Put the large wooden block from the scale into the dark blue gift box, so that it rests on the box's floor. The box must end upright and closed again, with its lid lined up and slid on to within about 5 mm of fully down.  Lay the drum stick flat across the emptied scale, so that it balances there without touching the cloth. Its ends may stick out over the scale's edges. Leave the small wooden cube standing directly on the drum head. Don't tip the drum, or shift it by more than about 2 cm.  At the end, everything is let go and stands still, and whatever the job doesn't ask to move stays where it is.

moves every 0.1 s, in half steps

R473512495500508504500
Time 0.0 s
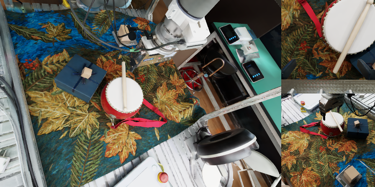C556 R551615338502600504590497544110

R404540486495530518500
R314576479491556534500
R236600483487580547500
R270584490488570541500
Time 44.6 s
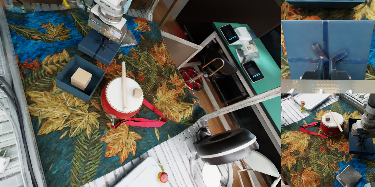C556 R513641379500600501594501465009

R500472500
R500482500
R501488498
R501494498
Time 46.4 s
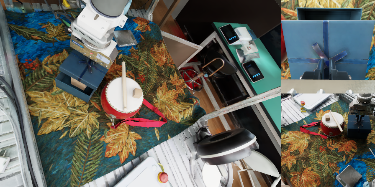C556 R502634341496600509593507465009

R476512438
R485508468
R492504485
R495502493
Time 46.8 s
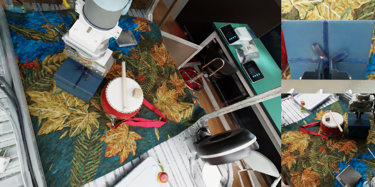C556 R500635335496599510593507465009

R496502498
hold
hold
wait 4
R501506503
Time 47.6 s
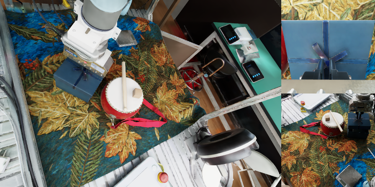C556 R499636335496599511593508465010

R502514501
R500520500
R501522498
R501518498
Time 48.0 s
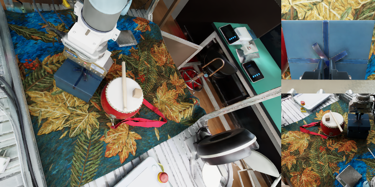C556 R499637335496599510593507465010

R501518498
R501518498
R501516498
R499514502
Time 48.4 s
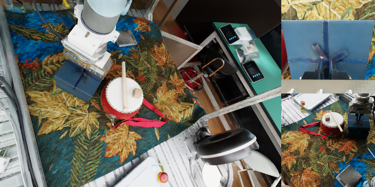C556 R499639335496599510593507465010

R497510505
R496506507
R494504508
R494500508
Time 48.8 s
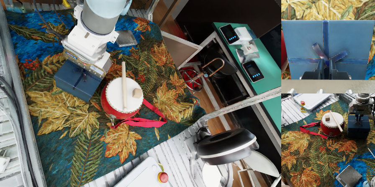C556 R499640336496599511593507465010

R494500508
R495500506
R495500504497500501491
R496502503496500500491
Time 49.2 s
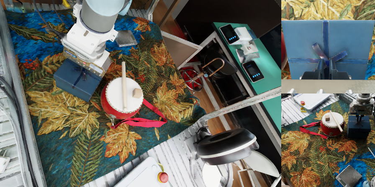C556 R498640337496599510593507465010

R496504503492500498491
R496504503490500497491
R499506502489500494491
R499506502491500495491
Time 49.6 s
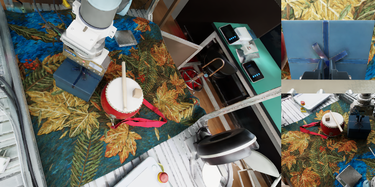C556 R498641338497600507594505465010

R500506500491500495491
R500506500491500495491
R500508500491500495491
R501508498491500495491
